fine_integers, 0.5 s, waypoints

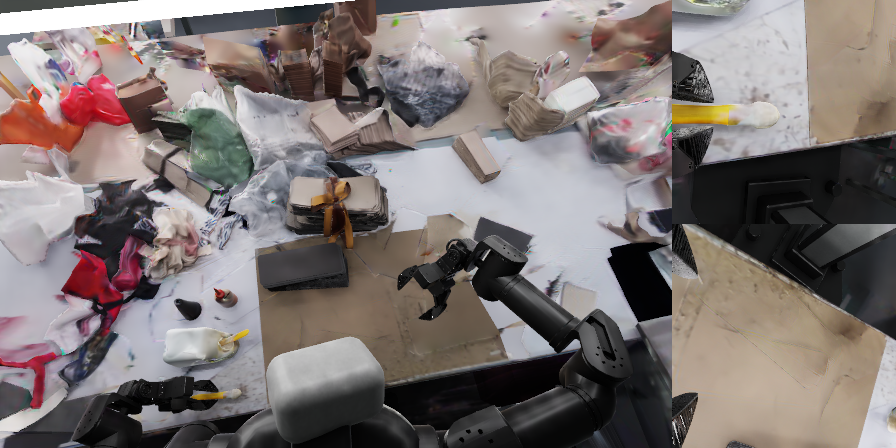R 356 -240 207, -25 44 -86, 87 50 0, 92. L 148 336 47, 1 -55 -83, -100 -6 3, 20. Camera 57 -19 1247, 48 -2 -88, -4 -100 0
35563,-24002,20708,-13340,-23039,-3627,9240,14828,33593,4678,19507,-18122,5575,1957

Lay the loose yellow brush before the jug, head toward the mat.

35512,-23945,20698,-13349,-23043,-3629,9240,14342,36813,5878,19615,-18141,5522,217
